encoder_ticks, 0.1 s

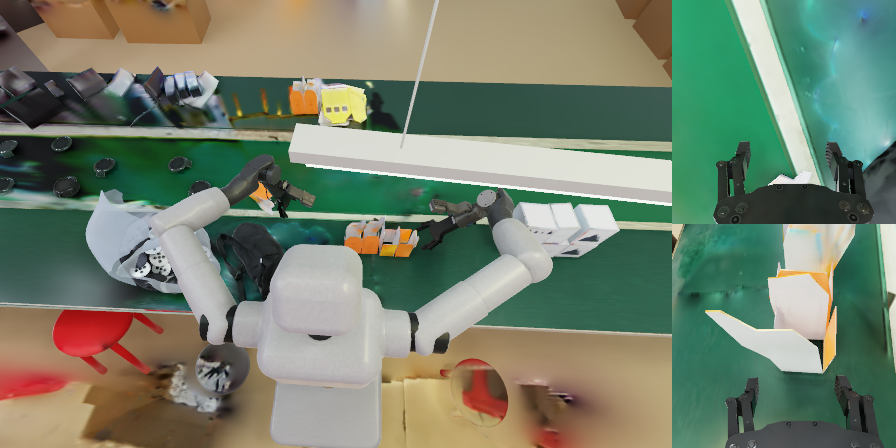R joints 108 54 -148 -63 72 -27 79, 392 -322 98, -15 71 -69, 99 11 -11, 72. L joints -94 39 107 -78 -17 16 -64, 517 174 74, 14 -14 -98, -93 33 -18, 71. Camera -158 -42 1140, 49 3 -87, 5 -100 0
3282,2660,360,1335,2867,1742,2952,72,976,2495,3271,1157,1857,2230,1320,71

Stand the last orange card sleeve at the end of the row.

3282,2660,360,1335,2867,1742,2952,72,940,2471,3327,1190,1854,2204,1324,72
